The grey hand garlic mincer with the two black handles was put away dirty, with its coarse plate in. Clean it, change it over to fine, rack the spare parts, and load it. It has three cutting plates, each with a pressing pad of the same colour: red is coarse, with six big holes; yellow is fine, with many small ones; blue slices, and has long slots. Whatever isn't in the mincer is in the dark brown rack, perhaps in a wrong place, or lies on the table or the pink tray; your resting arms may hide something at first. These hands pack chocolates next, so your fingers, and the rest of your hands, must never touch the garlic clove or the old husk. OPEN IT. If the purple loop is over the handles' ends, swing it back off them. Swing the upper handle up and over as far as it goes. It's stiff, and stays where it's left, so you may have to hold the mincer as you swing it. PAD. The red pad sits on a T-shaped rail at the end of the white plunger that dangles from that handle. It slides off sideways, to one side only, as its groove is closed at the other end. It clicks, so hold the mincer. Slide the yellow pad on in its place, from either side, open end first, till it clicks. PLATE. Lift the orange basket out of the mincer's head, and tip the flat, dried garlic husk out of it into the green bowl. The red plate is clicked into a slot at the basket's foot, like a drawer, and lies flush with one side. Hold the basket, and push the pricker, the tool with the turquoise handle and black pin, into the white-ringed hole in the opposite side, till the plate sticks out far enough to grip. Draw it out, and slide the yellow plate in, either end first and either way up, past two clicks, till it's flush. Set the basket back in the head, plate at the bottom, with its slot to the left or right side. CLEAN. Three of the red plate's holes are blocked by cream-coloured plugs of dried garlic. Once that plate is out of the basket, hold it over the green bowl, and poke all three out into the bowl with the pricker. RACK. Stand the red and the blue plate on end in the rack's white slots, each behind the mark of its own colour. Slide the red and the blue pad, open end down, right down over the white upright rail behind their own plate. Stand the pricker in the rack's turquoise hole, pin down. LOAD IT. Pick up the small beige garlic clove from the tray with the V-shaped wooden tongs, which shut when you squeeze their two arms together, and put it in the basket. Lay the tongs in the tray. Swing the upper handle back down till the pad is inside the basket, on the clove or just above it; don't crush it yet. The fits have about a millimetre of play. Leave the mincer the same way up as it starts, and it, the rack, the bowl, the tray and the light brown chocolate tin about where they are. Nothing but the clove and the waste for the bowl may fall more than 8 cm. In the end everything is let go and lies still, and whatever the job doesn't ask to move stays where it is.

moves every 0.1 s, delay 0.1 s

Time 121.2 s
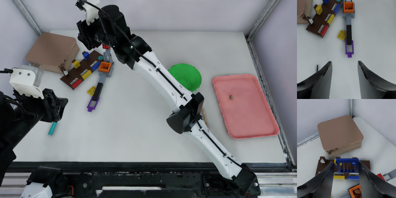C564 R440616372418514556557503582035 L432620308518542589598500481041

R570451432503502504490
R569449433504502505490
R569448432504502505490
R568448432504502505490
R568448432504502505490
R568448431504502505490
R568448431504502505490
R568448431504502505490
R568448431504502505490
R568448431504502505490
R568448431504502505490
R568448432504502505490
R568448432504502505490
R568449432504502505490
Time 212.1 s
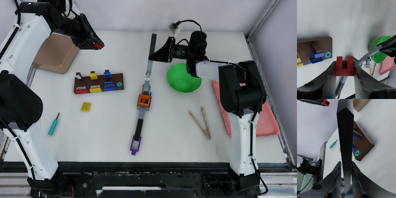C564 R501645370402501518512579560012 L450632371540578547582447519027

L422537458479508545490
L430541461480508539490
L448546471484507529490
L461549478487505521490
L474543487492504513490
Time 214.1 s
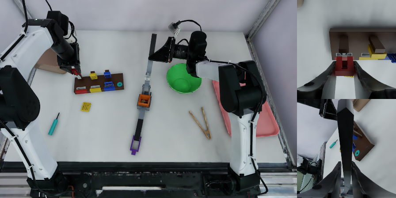C564 R501645370402501518512579560012 L423657358497596526599500514027

L501500498
L501500498
L501500498
L501500498
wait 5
L500502500
L500506500
L500508500499500501490
L500510501
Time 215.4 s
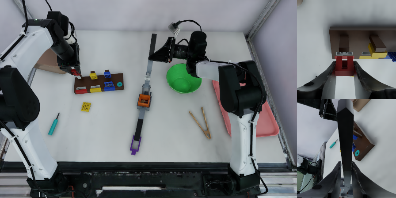C564 R501645370402501519512579560012 L423658357497597525599500514027

L499510503
L499511503
L499511504
L500511506
L499511506
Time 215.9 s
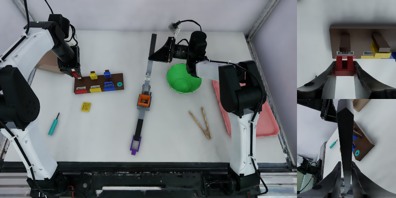C564 R501645370402501519512579560012 L423660356496597524599500514027

L499513506
L499515506
L500514506
L500515506
L500515507
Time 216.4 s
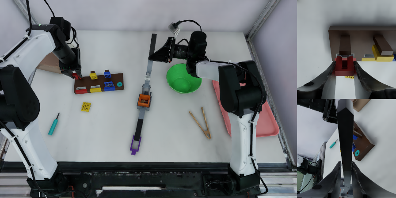C564 R501645370402501519512579560012 L423663356496597523599501514027

L499514508
L499515507
L499516507
L500517507
L500514507
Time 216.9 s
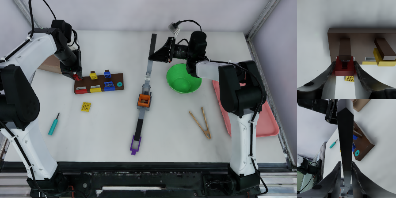C564 R501645370402501519512579560012 L423665356496597524599500514027

L500512507
L500511507
L500510507
L500510507
L499509507
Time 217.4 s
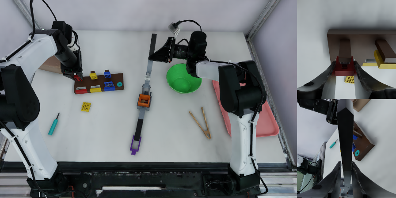C564 R501645370402501519512579560012 L423666356496597524599500514027

L499508507
L499507506
L500505505
L500501504
L500499503
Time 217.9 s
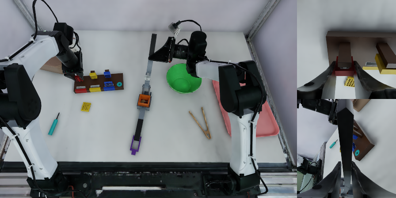C564 R501645370402501519512579560012 L423668357496597524599501514027

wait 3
L500493500
L500487500
L501480500
L502474500
L502471500
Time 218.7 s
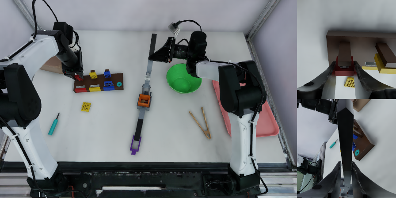C564 R501645370402501519512579560012 L423667358496597525599501514027

L501470498500500499490
L502470497
L502469496
L502477495
L502488493
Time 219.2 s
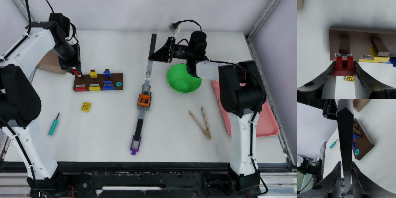C564 R501645370402501519512579560012 L423659361496596528599500515027

L502496486496500499490
L502497485495500499490
L502497485495500499490
L502497485495500499490
L502497485495500499490
L502497485495500499490
L502497485495500499490
L502497486496500499490
L502496490
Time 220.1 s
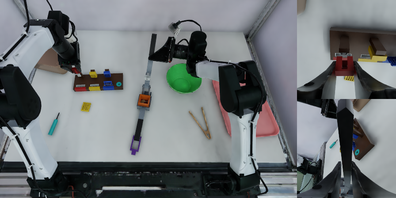C564 R501645370402501519512579560012 L423659360496596527599500515027

L502494494
L501492499
L501492501
L501495502
L501498502
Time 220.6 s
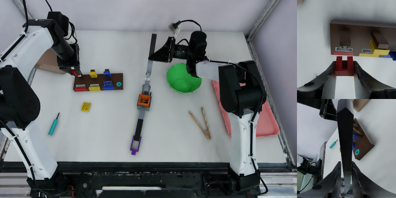C564 R501645370402501519512579560012 L423657358496597526599501515027

hold
L501502501
L501501501
L501501501
L501501501
L501501501
hold
L501501501
L501501501
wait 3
L499502504500501500490
L498502506499503500490
L497502507
L497503510499504500490
L496506510497506500490
L496510506496506501490
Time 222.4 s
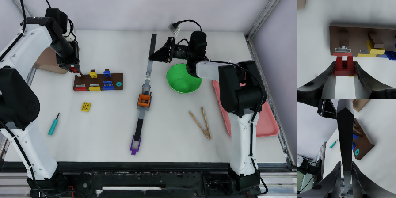C564 R501645370402501519512579560012 L423655360497596528599499513027

L495511502495504501490
L495509499496503501490
L495508499496502501490
L496508500497502501490
L496508500497502501490
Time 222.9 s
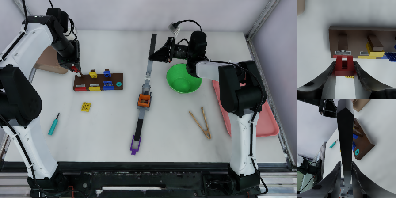C564 R501645370402501519512579560012 L423656361498596527599500510027

L496507500497502500490
L497504500
L498501500
L498499500
L498498500
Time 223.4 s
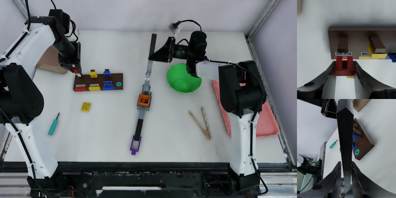C564 R501645370402501519512579560012 L423658361498597524600500508027

L498499500
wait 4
L502501501
L503503501500500501490
L503503501
L502503501
L501503501
L501503501
L502503501
L502503501
L501503501
L500503501
L501503501
L501503501
L501502501
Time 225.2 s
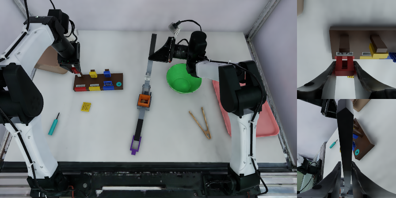C564 R501645370402501519512579560012 L422658361498597524600500508027

L501502501
hold
hold
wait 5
L498503499501500500490
L497505499502499500490
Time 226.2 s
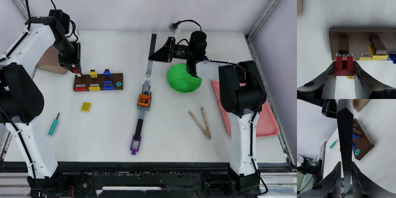C564 R501645370402501519512579560012 L423659361498597525600500508027

L497506499
L497502500
L497497500503499500490
L498496500503500499490
L498496500
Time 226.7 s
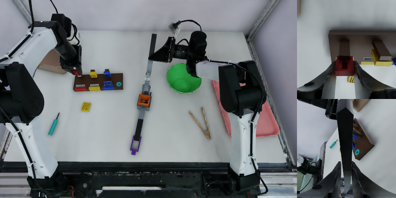C564 R501645370402501519512579560012 L422664361497597524600501508027

L498496500503500499490
L498497500
L498497500
L498496501
L498497501
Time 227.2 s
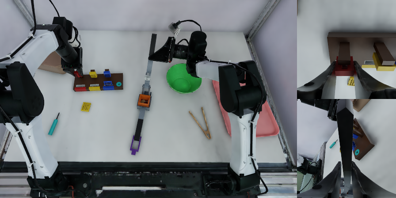C564 R501645370402501519512579560012 L422666361497597525600501508027

L498498500
L498499500
L498500500
L498499500
L498500500
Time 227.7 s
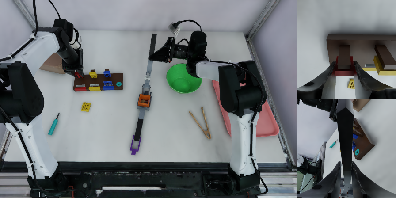C564 R501645370402501519512579560012 L422668361497597525600501508027

L498501500
L500500500500500500490
hold
hold
hold
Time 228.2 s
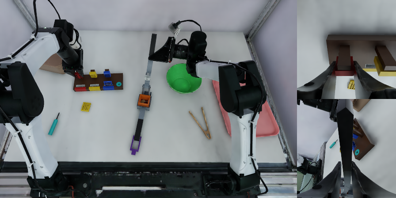C564 R501645370402501519512579560012 L422668361497597525600501508027

L500500500500500500516
L500500500500500500516
L500500500500500500514
hold
hold
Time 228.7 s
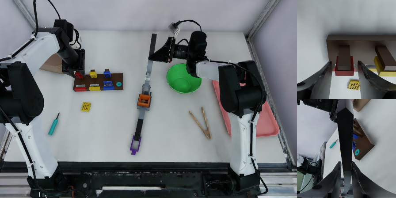C564 R501645370402501519512579560012 L422668361497597525600501508042

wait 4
L500486496
L501472493
L502463489
L503454488
L511454483502500500507
L517454479502501499507
L517460482503501499505
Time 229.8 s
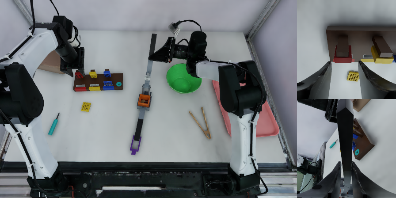C564 R501645370402501519512579560012 L424662358497597523600501508045

L514469485
L506479489
L502485491
L505487492
L510487493
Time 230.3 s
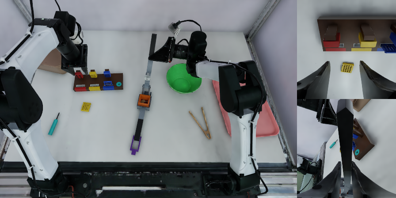C564 R501645370402501519512579560012 L429657356498597524600501507048

L512487493
L511487494
L506487494
L501487495
L504490497501500499500
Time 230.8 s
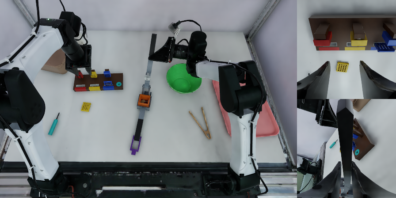C564 R501645370402501519512579560012 L433657355498597524600500507048

L508492500
L510494502
L511496505
L510499506
L508502506
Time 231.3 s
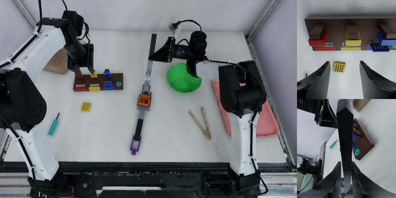C564 R501645370402501519512579560012 L435656356499597525600500506048

L507503505
L506501505
L506500506
L505499505
L503498504
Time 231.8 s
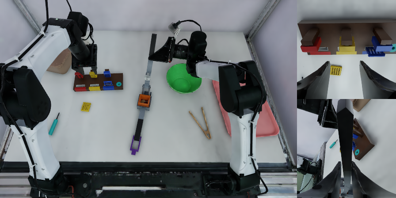C564 R501645370402501519512579560012 L438658358499597524600500507048

L501497503
L500496503
L500495503
L500496502
hold
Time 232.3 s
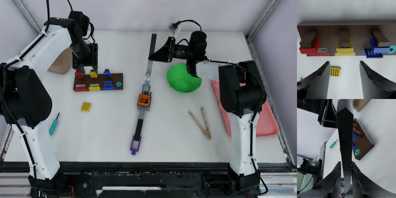C564 R501645370402501519512579560012 L438658359499597525600499507048

hold
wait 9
L501506501500501499500
L501511501
L501517503501502499500
L502522504
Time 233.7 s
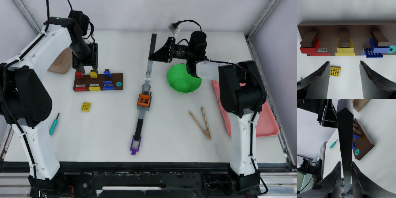C564 R501645370402501519512579560012 L438658359499597525600499507048

L501526505
L500524506
L499522506
L499517504
L498515503
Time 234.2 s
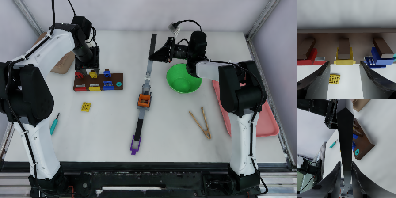C564 R501645370402501519512579560012 L439664360499597525600500507048

L498514503
L498516503
L498518502
L498518502
L497514500
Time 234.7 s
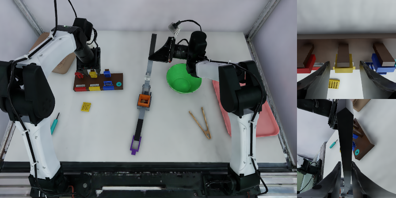C564 R501645370402501519512579560012 L439667362499597526600499507048

L498510500
L497508499
L497508499
L497508499
L498506499
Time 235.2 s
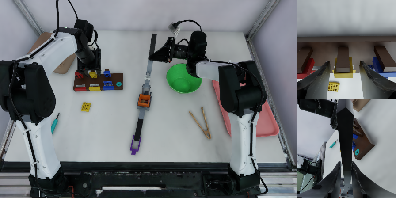C564 R501645370402501519512579560012 L439669362499597526600499507048

L499502500
hold
hold
hold
hold
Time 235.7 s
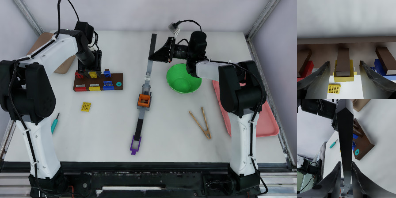C564 R501645370402501519512579560012 L439670362499597526600500505048

hold
hold
hold
hold
L500499500500499500464
L500499500500499500464
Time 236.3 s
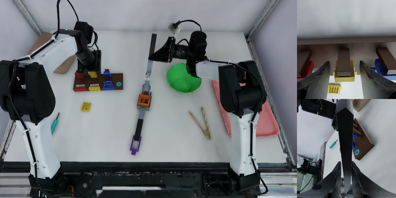C564 R501645370402501519512579560012 L439670362500597526600499505043

L500499500500499500474
L500499500500499500487
L500499500500499500487
L500499500500499500487
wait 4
R500500500500500500514 L500492500
R500500500500500500512 L500486500
R500500500501500500533 L500479500
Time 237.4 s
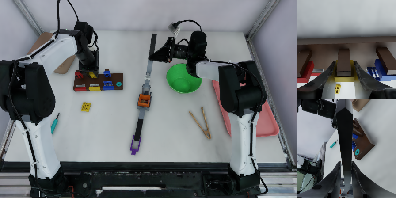C564 R501645370402501519511581558023 L439670362500597526600499505027

R500501500503500500522 L500473500
R500501500504500500515 L500471500
R500501500504500500500 L501470500
R512501499504500500500 L508471503502498496490
R525501497504500500500 L514473506503498493490
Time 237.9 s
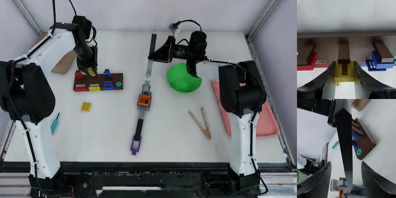C564 R501645370402501519511581557044 L439664362500597525600499505027

R530502493504500499500 L522476509504496489490
R533502490503500499500 L528478512505495485490
R523496484506499498539 L534479515506494481490
R511488480509498498539 L539479517506493478490
R503485476511497497527 L546476522508492474490
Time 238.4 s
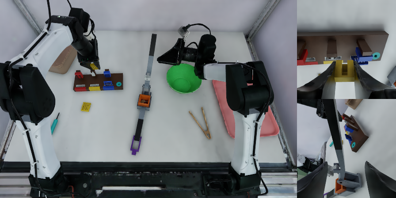C564 R512648369402502522514582556069 L444658364510595528598486512027

R499487475512497497500 L551473527510492471490
R498492474511497496500 L557473527510492467490
R498496472510497495500 L562471527510493464490
R498498470511497495500 L559473522509495466490
R498498468511498494500 L555476515507497468490
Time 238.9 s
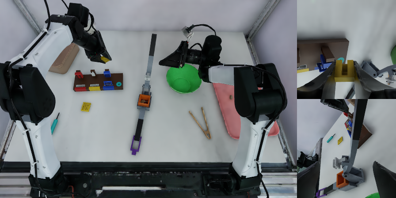C564 R513644362402503521516574566083 L458652372535586537587455522027

R498499466512498493500 L542478510506499477490
R498501464513498492500 L530477508507500484490
R497503466514498492500 L522475507508502489490
R497507469513499491500 L517478505507502492490
R497509479509500493500 L522477503506503489490
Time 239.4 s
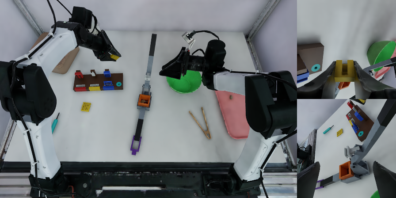C564 R513642351402506520519561577083 L467652374549577540575439526027

R498510486505500495500 L527477502506503485490
R499510492502500497500 L540474498505504475490
R500511492 L551471493504505466490
R498513482504499494500 L552465490505506464490
R496516473509499491500 L549458490506507465490
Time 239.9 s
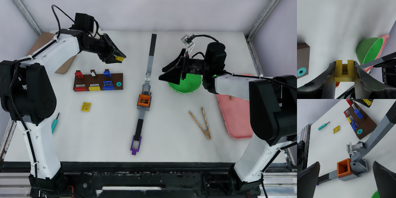C564 R513642348403508521522554581083 L474654373563568538561427531027

R493517466514497488500 L537454495509507473490
R491517464518496487500 L526454499511506481490
R494516475514497490500 L519458500511506487490
R498517484508499492500 L515464497510505491490
R501515492503500495500 L519469488507508486490
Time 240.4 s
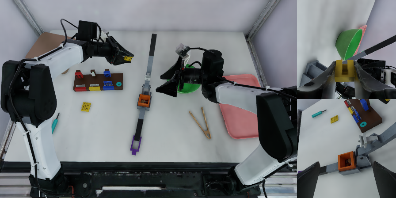C564 R510645338403515519524537590083 L482650372577552538543415530027

R501514493501500496500 L524473480505510481490
R499514488502499495500 L526476474503512478490
R497516483504498494500 L527477472503514477490
R492523477509496491500 L524475474505514479490
R489527474513495488500 L521475476506513481490
